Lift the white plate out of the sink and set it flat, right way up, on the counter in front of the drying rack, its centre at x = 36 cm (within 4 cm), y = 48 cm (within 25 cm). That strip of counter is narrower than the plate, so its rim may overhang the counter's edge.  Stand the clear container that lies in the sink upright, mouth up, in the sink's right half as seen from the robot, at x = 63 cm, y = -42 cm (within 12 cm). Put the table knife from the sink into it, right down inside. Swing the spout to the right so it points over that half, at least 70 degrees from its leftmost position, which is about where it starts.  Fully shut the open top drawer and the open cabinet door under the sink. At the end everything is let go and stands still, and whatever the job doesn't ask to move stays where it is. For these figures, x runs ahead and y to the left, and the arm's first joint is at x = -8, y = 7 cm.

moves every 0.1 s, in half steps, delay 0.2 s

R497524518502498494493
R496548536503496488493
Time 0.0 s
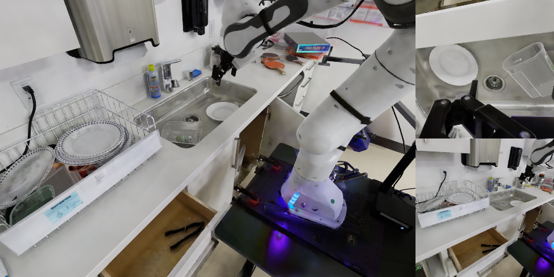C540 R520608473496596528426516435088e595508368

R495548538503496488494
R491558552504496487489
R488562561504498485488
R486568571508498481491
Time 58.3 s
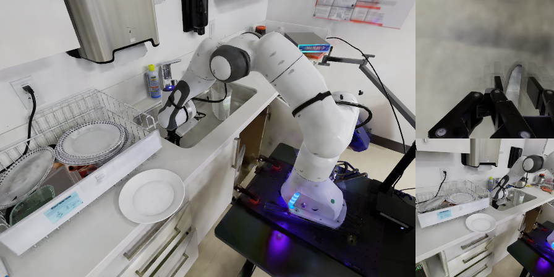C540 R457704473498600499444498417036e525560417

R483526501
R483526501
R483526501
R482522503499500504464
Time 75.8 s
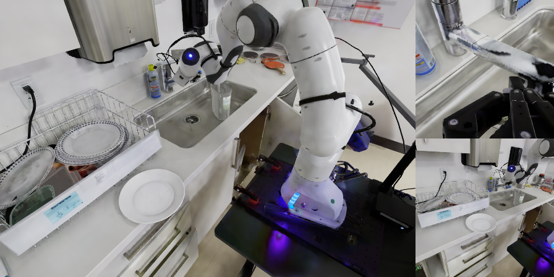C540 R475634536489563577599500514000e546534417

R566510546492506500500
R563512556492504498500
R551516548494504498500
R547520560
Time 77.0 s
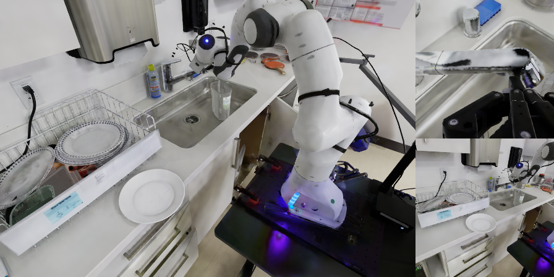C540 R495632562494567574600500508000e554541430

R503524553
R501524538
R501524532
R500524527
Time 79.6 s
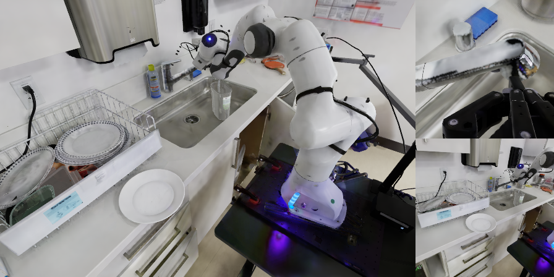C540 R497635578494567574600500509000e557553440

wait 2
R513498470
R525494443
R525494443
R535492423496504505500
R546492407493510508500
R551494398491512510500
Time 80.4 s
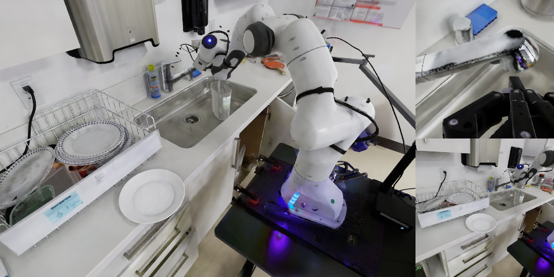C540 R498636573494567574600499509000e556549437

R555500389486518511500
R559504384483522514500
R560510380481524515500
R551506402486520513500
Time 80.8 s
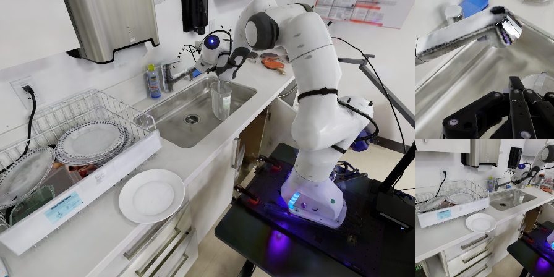C540 R503637564496570572600502503000e556542432

R554508401484522512500
R554510399483526514500
R557514390480530517500
R543508408483524514500
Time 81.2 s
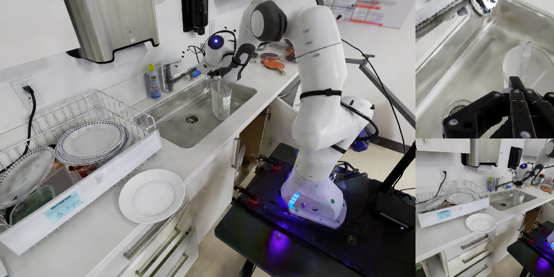C540 R509639553499575567600507494000e559535427

R546506405483524514500
R548508401482526513500
R553512390481530515500
R543506410484524512500
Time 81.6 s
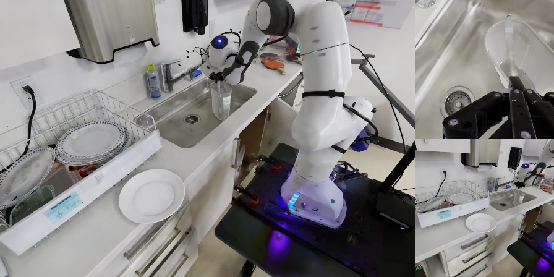C540 R515642543502580560598512482000e561530423

R549506412485524514500
R557506412483526516500
R565510406482530518500
R575512407482532518500
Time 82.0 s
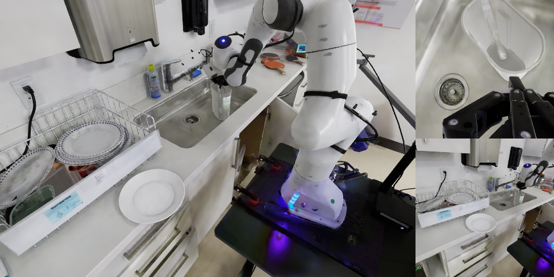C540 R521646532504585553594515469000e565525418

R579510408482532518500
R580510413484532518500
R582508420484532518500
R584508427487530517500
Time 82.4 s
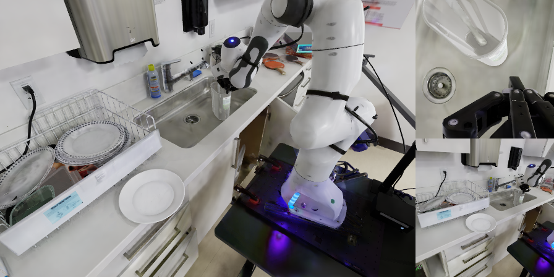C540 R531649524505589545587518455000e569522416

R586508433487530517500
R590508443489528518500
R590506449491528518500
R592506456491526516500
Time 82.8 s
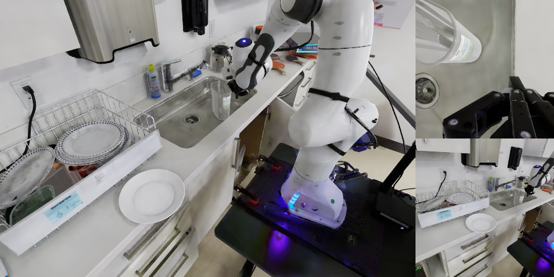C540 R546653516506594535575519437000e575519413

R567500463494518513500
R567500470497518512500
R570500475497520512500
R581504478496522513500
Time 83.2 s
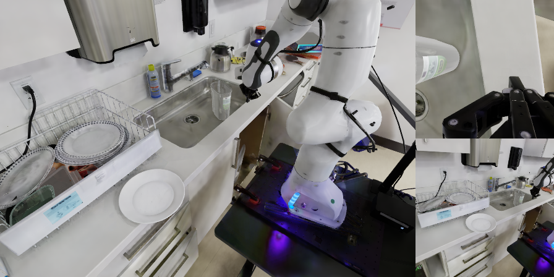C540 R558656512504596529565519427000e580518412

R566500482499518510500
R571500485499518510500
R572502488499520510500
R580506490497522512500
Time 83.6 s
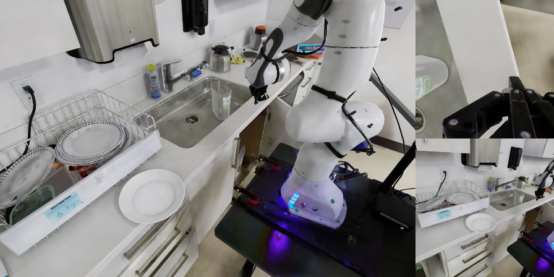C540 R570658511502597525555520419000e584518412

R567504490498516508500
R571508492498518508500
R573512492495520509500
R581516492495522511500
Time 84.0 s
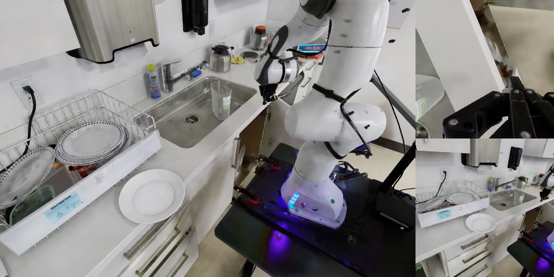C540 R580659511500597523546521414000e587518413

R566512496496516507500
R570512502496516507500
R572512504493518508500
R582514505493522510500
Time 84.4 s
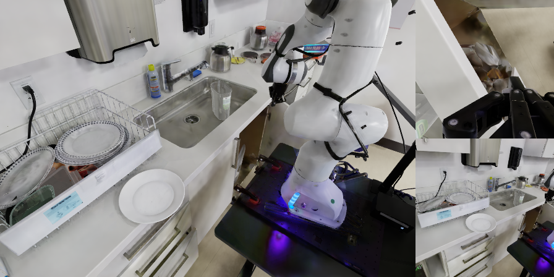C540 R593661510498598521535520408000e592519414

R567512507495518509500
R571514508495518509500
R573516507495520509500
R583516508493522510500
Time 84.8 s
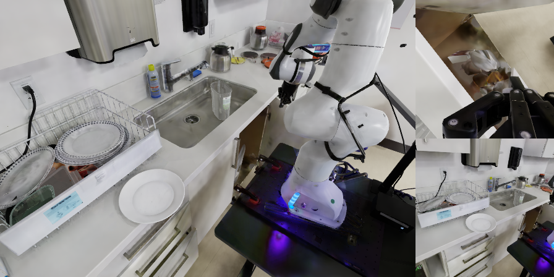C540 R604663510496598518525519405000e596520415

R567512507495518509500
R572512509495518509500
R577514508493520508500
R587516509493522508500
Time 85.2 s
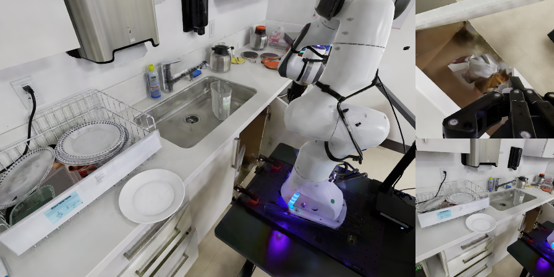C540 R616665510493599515513516402000e601523418

R573514507496518507500
R579516506496520507500
R582516505493520508500
R592518506493522510500
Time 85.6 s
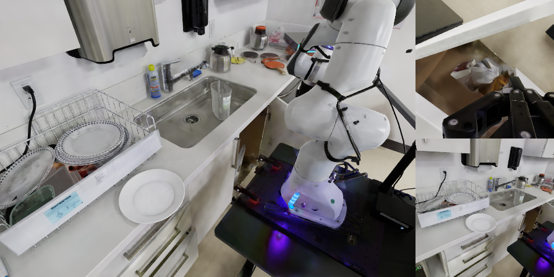C540 R627667511490599514502514401000e606526420

R577514506494518507500
R581516507494520507500
R583520508493522508500
R593522508493526510500
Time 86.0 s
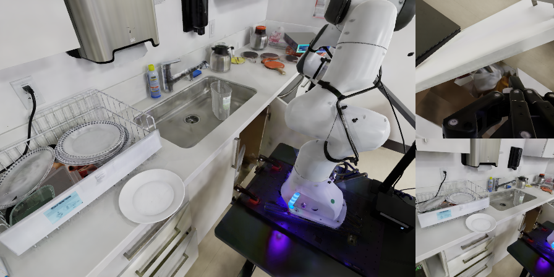C540 R637669511488599512492511401000e611529422

R577518506494522507500
R572536504494520507500
R563554504494520507500
R551554504494520505500
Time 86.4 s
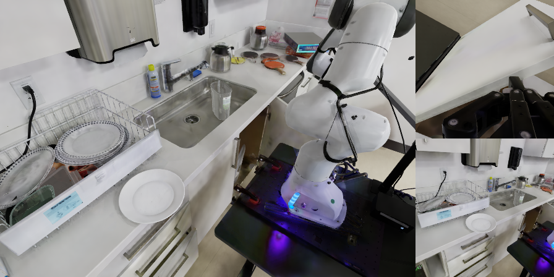C540 R649672512484598510482507402000e617534425

R535568502495516503500
R518576501496512501500
R504566499496508499500
R498554499499508498500
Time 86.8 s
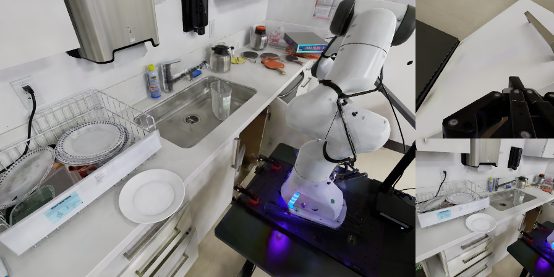C540 R654682511481598509477504403000e621540428

R490534497501506496500
R484516497501506496500
R479504494501506496500
R477500487501506496500
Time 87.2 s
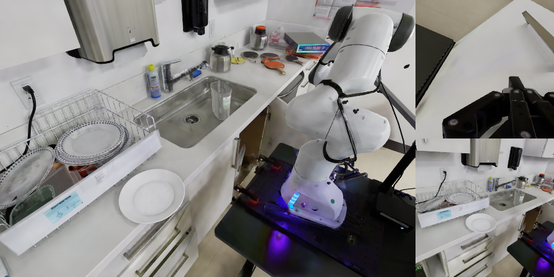C540 R652689510481598508477503403000e623544431

R472498483501508498500
R469496478502508499500
R459492476501508502500
R450488473502508507500
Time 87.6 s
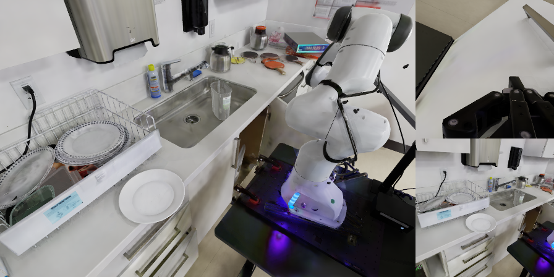C540 R648691510480598508477503403000e622544431

R431488472504508516500
R419488472504510522500
R412490474504508528500
R407492477505508533500
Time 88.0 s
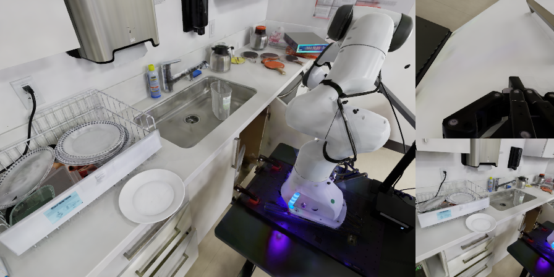C540 R638692509473596510472502404000e623544430

R429492479505506526500
R427496487505504526500
R423502492504504528500
R426504495504504528500
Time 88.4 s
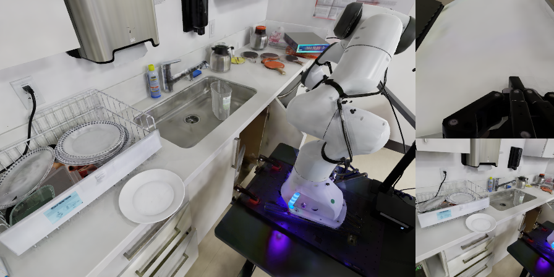C540 R627692508461591513469500405000e626544428

R421510500504506530500
R415512506505506533500
R423510507506506531500
R422512517505506533500
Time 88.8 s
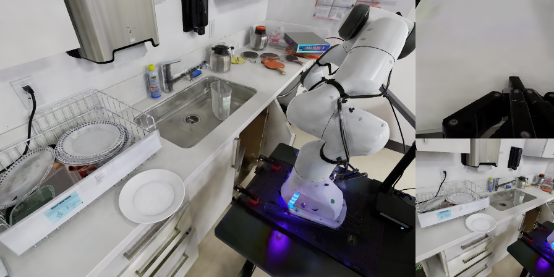C540 R614693509447583517466497406000e630547427

R422514525506506535500
R431512528505506533500
R429516536507506533500
R427516543506506535500
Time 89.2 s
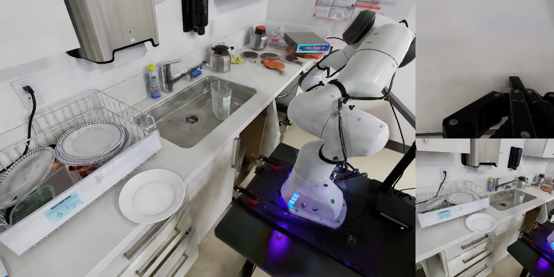C540 R601695511434572520464493407000e635553428

R436516542507506533500
R434518547506508535500
R435518552508508536500
R452514542506506529500
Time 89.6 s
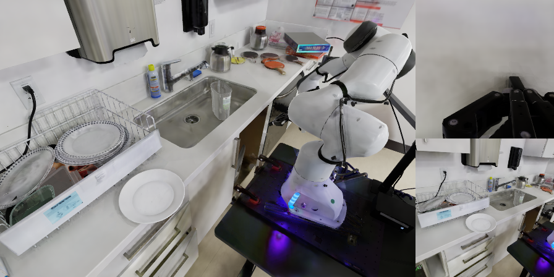C540 R591697515425562523463489408000e639562430

R458514544507506527500
R465512542505506524500
R475508534505504520500
R477506529504504514500
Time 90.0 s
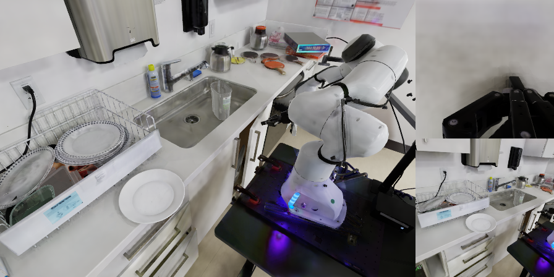C540 R582699521417549527462485409000e641573432

R480504525504502509500
R484502518502502507500
R485500516
R485500514
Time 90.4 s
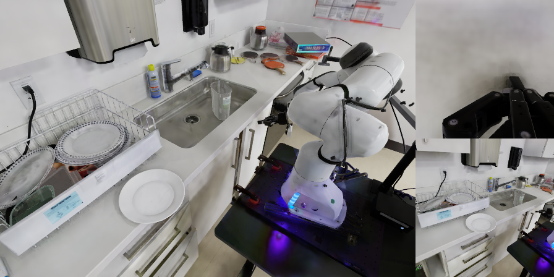C540 R578700526414542530461484409000e642580433

R489500509
R487500509
R487500509
R487502509
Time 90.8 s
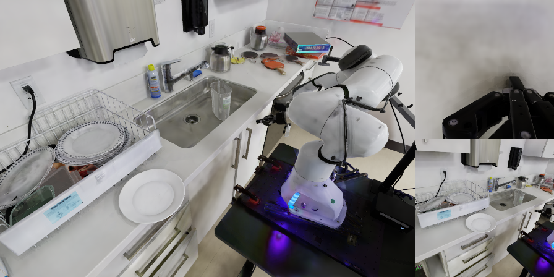C540 R576700528414540530461484409000e641582433

R486502511
R490502507
R490502505
R490502505
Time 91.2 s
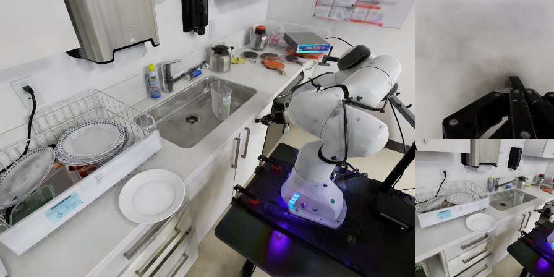C540 R575700528413540530461484409000e641582434

R490502505
R490502505
R490502505
R490502505
R490504505
R490502505
R490502505
R490504505
R490504505
R490502505
R499502498497498495518
R505500489496498491518
R500500500500500500515
R500500500500500500505
hold
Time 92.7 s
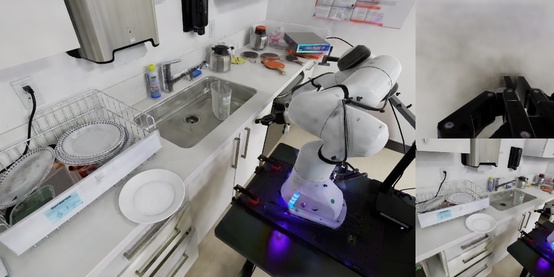C540 R576700528414540530461484409018e641582434

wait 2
R515496484
R529494471
R532494468
R536492461499498498516
R537490452498498493515
R534490449496496486531
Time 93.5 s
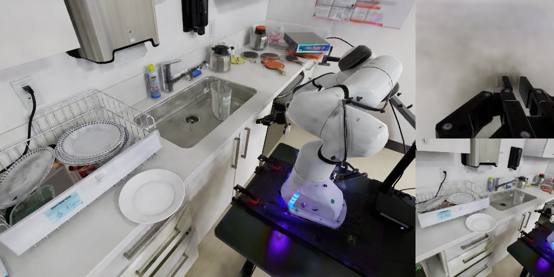C540 R578700528414540532460484410020e642582433

R532488447495494482521
R528490454494494484519
R526492453493494481529
R529494452493494481519
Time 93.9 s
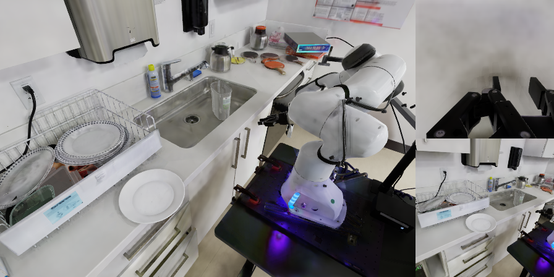C540 R580699526415542532459484410046e643580431

R527498452491496481518
R529498452491496481528
R529498452491496481519
R528496454491496481518
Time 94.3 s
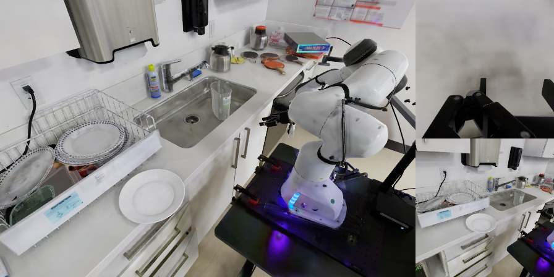C540 R581698524417546531459486410070e643576431

R527498458490496485508
R523498463491496487500
R520500466491498489500
R520502468493498490500
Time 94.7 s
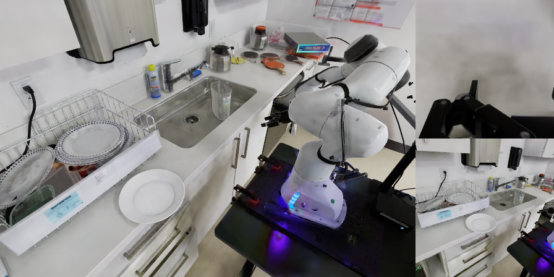C540 R583698522418550530459487410089e642572431

R517504470492498491500
R517504470492498491500
R516500475492498491500
R511498482495498494500
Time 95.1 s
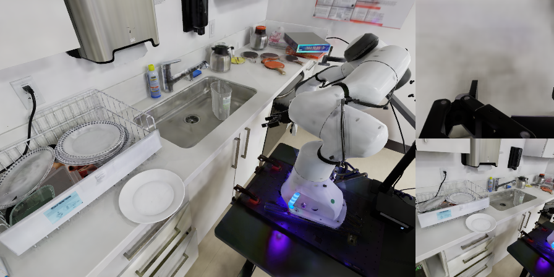C540 R584698520419552529459486410089e642570430

R505498489
R500500494
R499504498
R498506501
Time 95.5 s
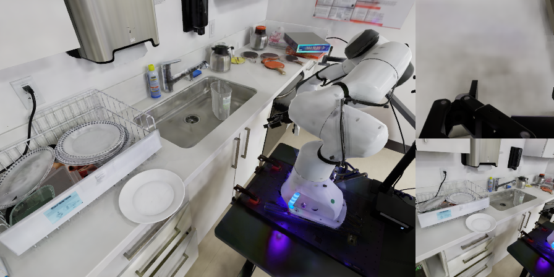C540 R585697518421554527459486410089e641568430

R499504504
R499504504
R499504504
R499502504
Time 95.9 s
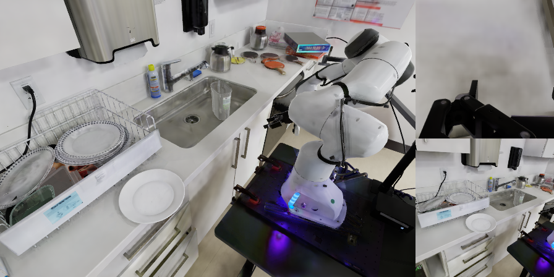C540 R585698517421555526460485410089e641567430

R499502504
R499502504
R499502504
R500502506
R500502506
R502500507
R501498504
R501498504
hold
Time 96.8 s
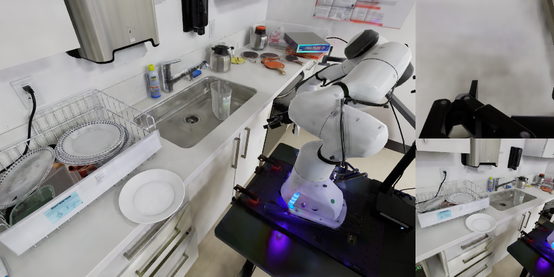C540 R585698517421554527460485410089e641568430

hold
hold
R498498499
hold
